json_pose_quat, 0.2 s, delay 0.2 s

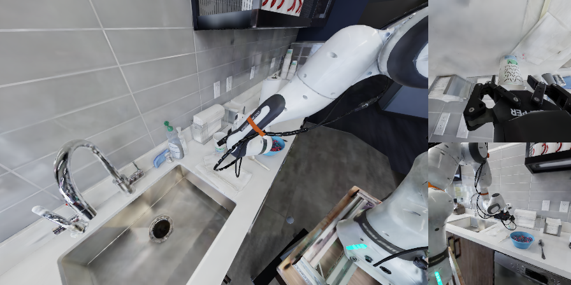R 642 165 93, 62 8 -78, -15 99 -2, 88. Camera 158 511 596, 66 -38 -65, -52 -85 -3
{"arm": {"position": [0.642, 0.165, 0.093], "rotation": [0.330, -0.072, 0.941, 0.017], "gripper": 0.088}}

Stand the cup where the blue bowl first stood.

{"arm": {"position": [0.668, 0.169, 0.070], "rotation": [0.340, -0.058, 0.938, 0.021]}}
